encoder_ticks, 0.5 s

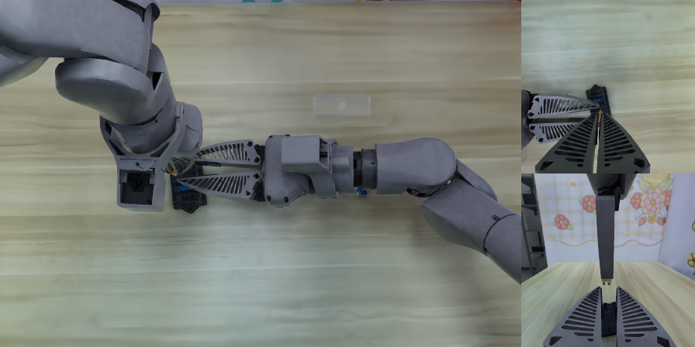R joints -32 -54 -104 -65 75 44 53, 248 -69 65, 22 96 -18, 97 -22 0, 23. L joints -23 -3 130 -59 -8 -49 -52, 249 -52 102, 2 0 -100, 24 97 0, 4. Base. Camera 35 -121 786, 25 -7 -96, -19 -98 2
1689,1429,861,1312,2896,2551,2654,23,1782,2015,3529,1374,1960,1485,1454,4,0,0,2048

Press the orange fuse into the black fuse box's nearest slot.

1700,1437,856,1324,2883,2535,2657,24,1779,2016,3529,1375,1957,1484,1452,1,0,0,2048
